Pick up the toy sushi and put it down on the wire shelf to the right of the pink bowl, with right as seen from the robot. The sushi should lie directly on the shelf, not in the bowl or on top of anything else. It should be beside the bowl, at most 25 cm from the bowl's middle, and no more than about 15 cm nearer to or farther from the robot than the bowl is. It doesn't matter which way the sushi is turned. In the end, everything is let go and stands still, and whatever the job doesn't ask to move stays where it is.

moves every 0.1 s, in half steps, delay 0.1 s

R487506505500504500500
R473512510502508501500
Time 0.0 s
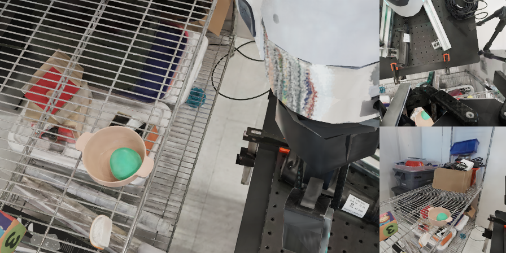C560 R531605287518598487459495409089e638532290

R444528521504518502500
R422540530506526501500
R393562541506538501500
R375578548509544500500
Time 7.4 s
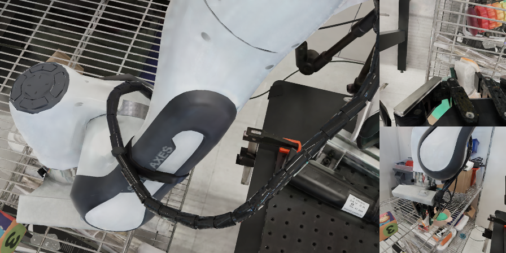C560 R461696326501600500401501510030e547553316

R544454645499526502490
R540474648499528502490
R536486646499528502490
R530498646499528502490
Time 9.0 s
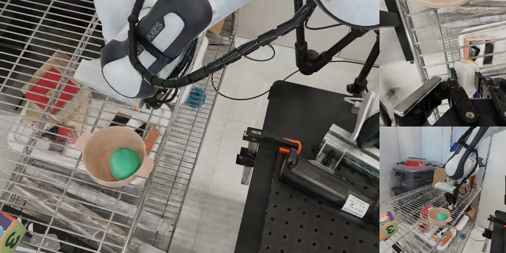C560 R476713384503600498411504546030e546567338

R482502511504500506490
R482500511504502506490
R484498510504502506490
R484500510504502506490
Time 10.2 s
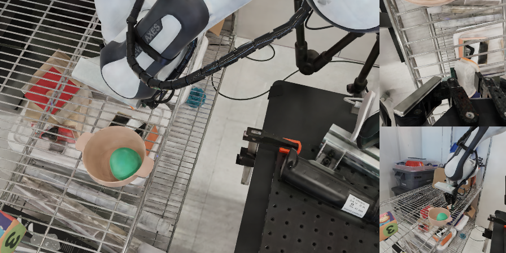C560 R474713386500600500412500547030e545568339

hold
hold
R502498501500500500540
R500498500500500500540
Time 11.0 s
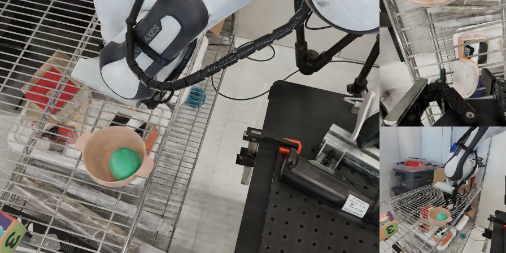C560 R473713386500600500412500547063e545568338

R503414497498500499521
R507390494499500497511
R513386491
R520392485
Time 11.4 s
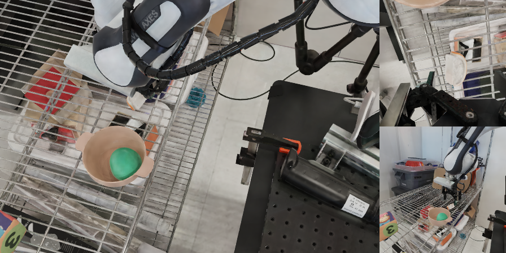C560 R471704388498600501412498547089e547564337

R526418481
R530442483495500496500
R530466483495500496500
R529480485495500496500
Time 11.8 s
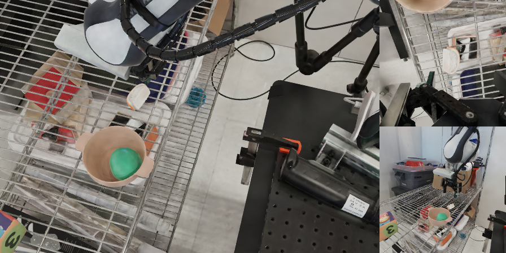C560 R470693388498600501411498546089e551557334

R526488486
R524488487
R523488488
R521486488
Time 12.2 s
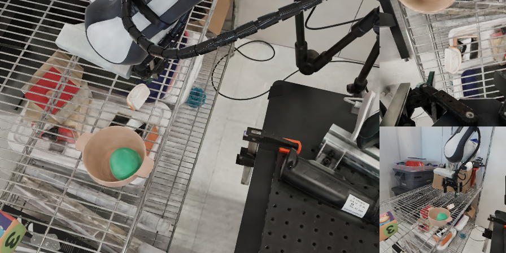C560 R471693387499600501411498546089e551557334

R518486490
R514488493
R508492497
R504498500
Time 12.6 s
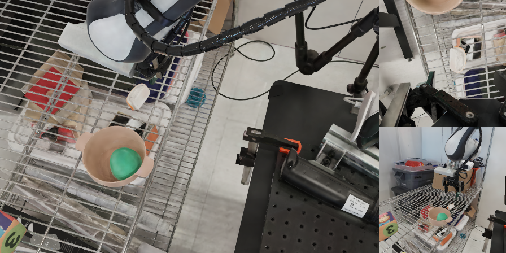C560 R473691386500600500411500546089e553555333

hold
R497504501
R496504500
R494504499
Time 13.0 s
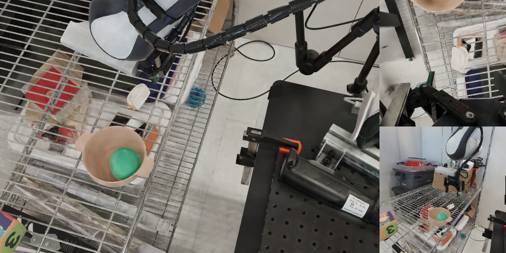C560 R474690386500600499411501546089e553554333

R494504499
R494504499
R494504499
R495504502
R497504503
R497504503
R497504503
R497504503
R497504503
R497502503
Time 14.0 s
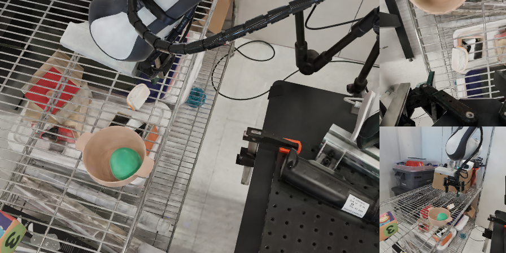C560 R474691386500600499411501546089e553554333

R494500504
R494500504
R497500503
hold
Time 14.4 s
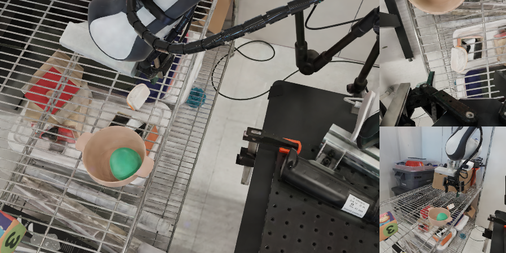C560 R474691386500600499411500546089e553555333

hold
hold
hold
hold
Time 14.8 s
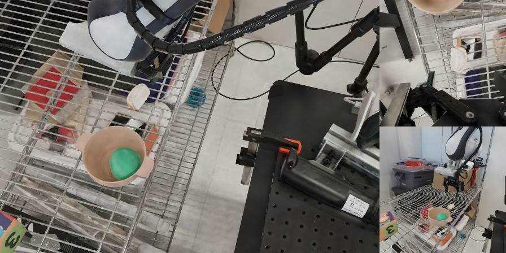C560 R474691386500600499411500546089e553555334

hold
hold
hold
hold
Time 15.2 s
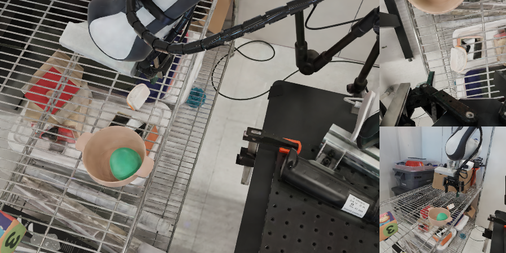C560 R474691386500600499411500546089e553555334

hold
hold
hold
hold
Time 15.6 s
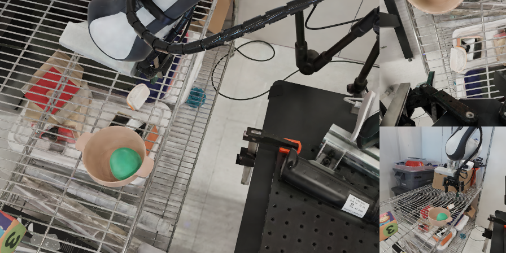C560 R474691386500600499411500546089e553555334

done
